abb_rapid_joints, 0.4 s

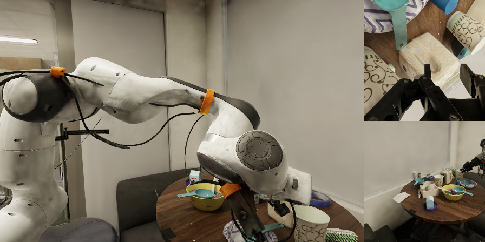R joints -22 7 -8 -114 66 127 -53, 641 -198 137, 65 46 -60, 2 78 62, 45. Camera 181 -563 406, 43 90 -6, 90 -43 -2
MoveAbsJ [-22.4,7.0,-7.7,-113.8,66.1,126.7,-52.6], vmax, fine, tool0;
g_MoveTo 45.0;

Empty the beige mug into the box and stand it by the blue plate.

MoveAbsJ [-17.5,-0.9,-3.6,-121.2,63.8,133.7,-57.8], vmax, fine, tool0;
g_MoveTo 66.9;
